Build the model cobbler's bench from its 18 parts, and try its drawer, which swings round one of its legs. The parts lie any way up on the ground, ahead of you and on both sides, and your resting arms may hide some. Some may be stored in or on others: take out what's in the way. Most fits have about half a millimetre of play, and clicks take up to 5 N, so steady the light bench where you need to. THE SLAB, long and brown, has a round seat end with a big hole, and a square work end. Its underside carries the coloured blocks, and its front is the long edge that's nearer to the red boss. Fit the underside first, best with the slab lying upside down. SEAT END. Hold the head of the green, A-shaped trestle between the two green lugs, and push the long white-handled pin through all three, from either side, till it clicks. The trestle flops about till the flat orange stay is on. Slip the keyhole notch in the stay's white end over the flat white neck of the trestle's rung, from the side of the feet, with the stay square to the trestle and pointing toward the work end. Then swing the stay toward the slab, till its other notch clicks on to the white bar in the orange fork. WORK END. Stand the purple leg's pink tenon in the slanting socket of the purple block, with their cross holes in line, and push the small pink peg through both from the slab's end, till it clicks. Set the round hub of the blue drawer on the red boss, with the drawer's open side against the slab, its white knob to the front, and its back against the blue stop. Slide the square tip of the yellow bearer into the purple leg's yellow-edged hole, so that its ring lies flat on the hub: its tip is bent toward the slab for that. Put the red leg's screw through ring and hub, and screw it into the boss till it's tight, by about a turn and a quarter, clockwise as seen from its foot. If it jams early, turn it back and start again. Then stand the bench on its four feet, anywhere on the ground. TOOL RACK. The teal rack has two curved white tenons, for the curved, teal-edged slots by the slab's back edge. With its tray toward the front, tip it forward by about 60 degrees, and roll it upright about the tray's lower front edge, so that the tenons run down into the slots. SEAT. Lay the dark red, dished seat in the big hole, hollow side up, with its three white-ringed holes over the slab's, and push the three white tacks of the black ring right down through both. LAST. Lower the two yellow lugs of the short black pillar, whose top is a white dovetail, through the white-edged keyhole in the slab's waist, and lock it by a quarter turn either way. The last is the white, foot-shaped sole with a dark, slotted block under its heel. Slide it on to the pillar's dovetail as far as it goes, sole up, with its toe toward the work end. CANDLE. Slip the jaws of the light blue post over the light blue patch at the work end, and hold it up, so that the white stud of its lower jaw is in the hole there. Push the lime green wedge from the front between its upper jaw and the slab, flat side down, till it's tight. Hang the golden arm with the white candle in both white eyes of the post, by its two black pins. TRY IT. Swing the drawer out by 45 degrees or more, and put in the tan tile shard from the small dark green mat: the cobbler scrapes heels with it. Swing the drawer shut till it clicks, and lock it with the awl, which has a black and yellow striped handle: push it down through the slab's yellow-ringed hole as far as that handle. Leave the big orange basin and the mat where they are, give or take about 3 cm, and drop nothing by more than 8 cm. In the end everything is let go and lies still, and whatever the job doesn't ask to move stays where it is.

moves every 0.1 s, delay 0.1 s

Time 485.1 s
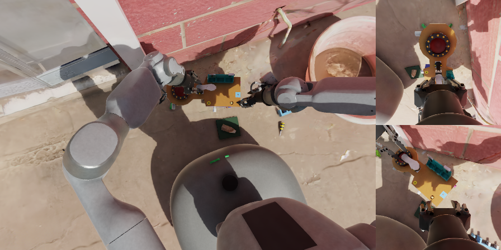C587 R562748292473596513577513562066e652621267 L517740301549587498503500600028e450618237

hold
hold
hold
hold
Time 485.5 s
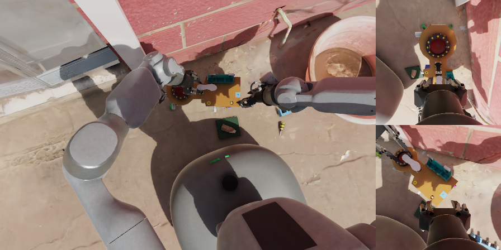C587 R562748292473596513577513562066e652620267 L516740301549587498503500600036e449618237

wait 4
R510502498500495498500 L494489500
R519505497500491496500 L488478501
R526506498500490495500 L486471503500496499500
R526506499500490495500 L491471502500494497500
R526506499501491495493e498485504 L504482499499489493500
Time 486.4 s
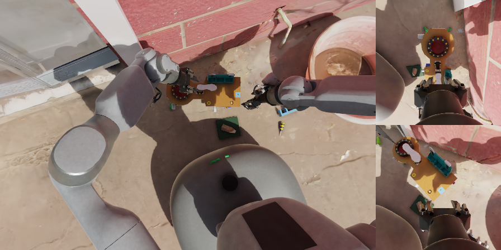C587 R568750290476597509569510572066e653618267 L512732302550586500500500600036e445614235

R526507498501491495493e496483506 L513491500499484491500
R527508495500489494492 L517497495498483490500
R527508494499489494500 L518497495498484490500
R525506497500490495495 L517496497499484490500
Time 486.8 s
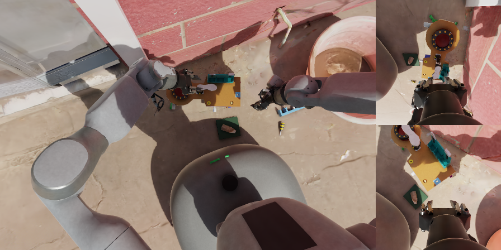C587 R578752289482598507558505581058e652613268 L517727302559580511478503598036e438614228

R525506498500490495500e493485507 L517496497499484490500e488507486
R526507497500490495495e489483509 L517497496498484491500e490507486
R526507498500489494500 L517497495498485491500
R527508495500490494500 L517497495498484490500
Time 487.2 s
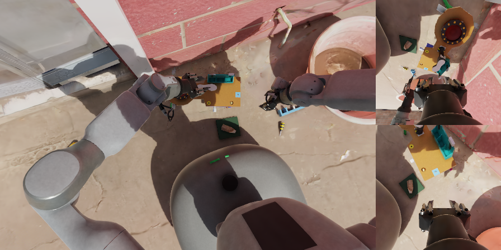C587 R587754289487599505545502589053e650608270 L523725303565571525456509589036e433618222

R525506497500490495500 L517496496499484490500
R525506496500490495495e487487509 L518496496499484491500
R525506498500490495495e483485511 L518496496498484490500
R526507496500489494494 L518495496499484490500
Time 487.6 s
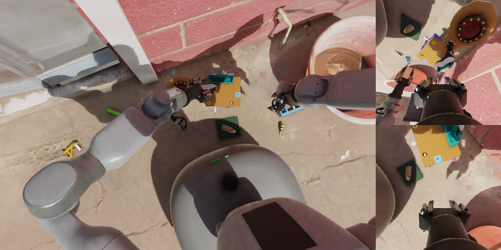C587 R596757287493600504532499595050e648605272 L529724302566563540437517576036e430625216

R527507496500489494500 L516496497499484491500
R524506496500489495495 L518496496498485490500
R523506498500490495500e485492508 L518495497499484490500
R524506497500490495495e483492509 L516496497499484490500
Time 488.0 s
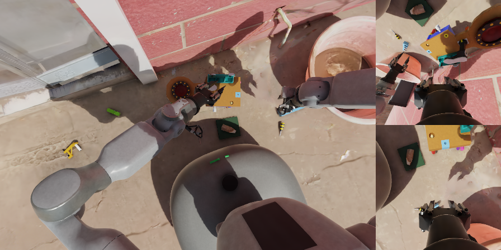C587 R607760286500600503515497599043e643602275 L536722302562554557423529556036e430633211

R525506497500489494500 L518496495498484490500e506517497
R526506496500489495495 L517496497498484490500e509518500
R524506497500489495500 L520497495498485490500
R525505497500490495495 L518499496498484491500
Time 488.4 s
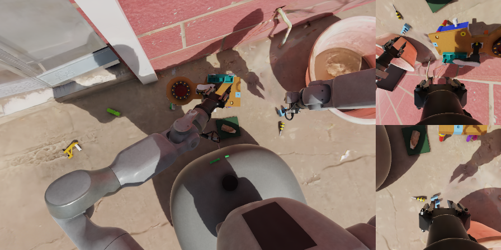C587 R615762285506600504500496600039e639601277 L542720302555547569417540539036e432640210

R524506497500490495500 L518496497499484490500
R525506496500490495495e486500506 L519495497499484490500
R524506496500489495500e484501507 L517497497498484490500
R516503497500493496500 L512497498499491494500
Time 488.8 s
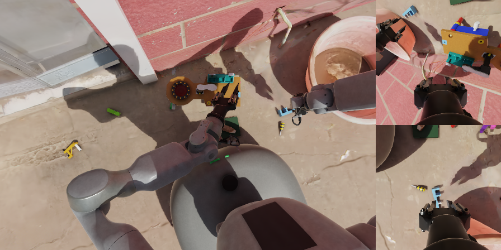C587 R625764284513599506483496598033e635601279 L549719301541541581417553515036e440652209

R514503498500495497500 L509499498499492495500
R514504498500494497500 L507498501500490495500e516526487
R516505497499494497500 L513499497499491494500e519531483
R509503498499496498500 L504502499499494496500
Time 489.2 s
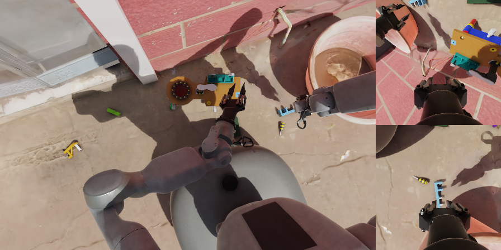C587 R631765283516598507475497597033e633602280 L553718300534540585420559505036e446660207

R508502499500497498494 L503499502500495497500
R507502499500496498494 L502499502500494498500e512518486
R509502498500496498500 L506499499499495497500e515522482
R509502499500497498500 L504502498499494496500
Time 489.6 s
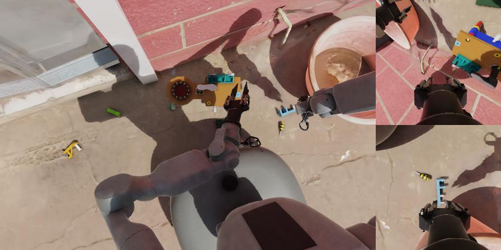C587 R633766283518598507471498596028e631602280 L554717300530539587422562500036e450666203

R509502498500497498500 L503499501500494497500
R508502498500496499500 L504501500499495498500
R506501499 L502500501499497499500e513517480
R503501498 Le509515480
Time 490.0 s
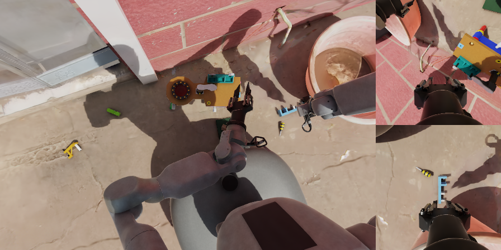C587 R636766283519598508467498594028e631603280 L556717300526538589424565494036e455671200

L498503499
hold
hold
hold
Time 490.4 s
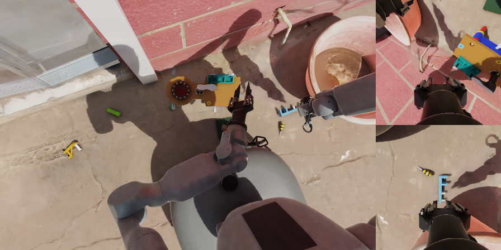C587 R636767282519598508466498594028e631604280 L556717300525539589425565493036e456674196

R503515501
R506530502
R505523503
R503519506
R503524505
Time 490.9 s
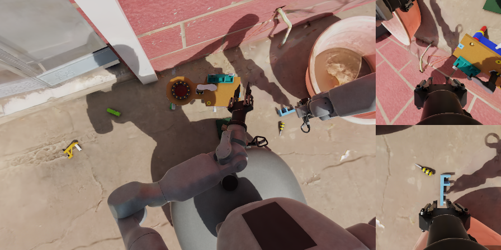C587 R638775282519598508466499594028e630611280 L556717300525539589425565493036e456674196

R504524502
R503518504
R501512505
R500510503
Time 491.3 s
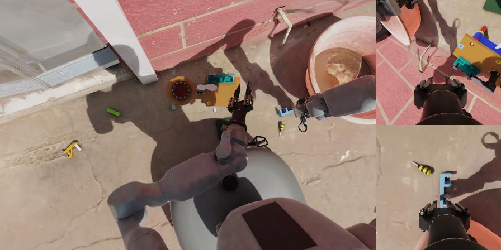C587 R640783283519598508466499594028e628619280 L556717300525539589425565493036e456674196

R499505502501500500472
R499502501501500500472e504502498
R499500500500500500482
R499500498499501500490
